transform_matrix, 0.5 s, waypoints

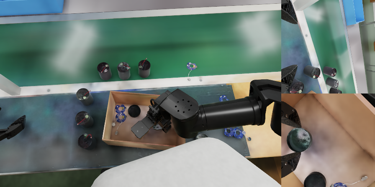R 334 -61 39, 0 -1 -100, 79 62 0, 58. L 371 463 218, 75 -26 -60, -35 -94 -2, 92. Camera 148 28 861, 38 -2 -93, -7 -100 0
right matrix: -0.617 0.787 0.000 0.334 0.787 0.617 -0.007 -0.061 -0.005 -0.004 -1.000 0.039; gripper: 0.058
left matrix: 0.560 -0.347 0.752 0.371 -0.226 -0.938 -0.264 0.463 0.797 -0.022 -0.604 0.218; gripper: 0.092

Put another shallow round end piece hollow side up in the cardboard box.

right matrix: -0.625 0.780 -0.002 0.333 0.780 0.625 -0.007 -0.061 -0.004 -0.006 -1.000 0.028; gripper: 0.051
